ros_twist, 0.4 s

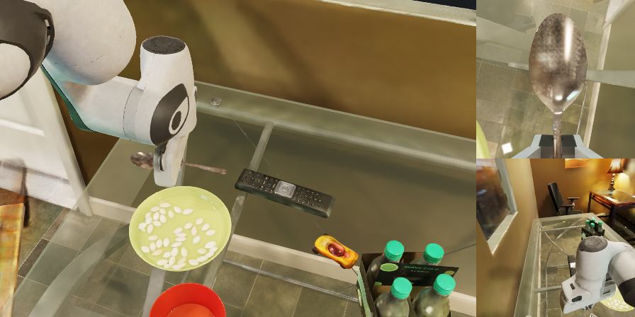R 436 297 30, -1 0 -100, 31 95 -1, 5. Camera 423 -406 801, 13 66 -74, 98 -19 0

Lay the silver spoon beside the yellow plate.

twist: {linear: {x: -0.001, y: 0.003, z: -0.025}, angular: {x: 0.00, y: 0.00, z: 0.00}}
gripper: {position: 0.000}
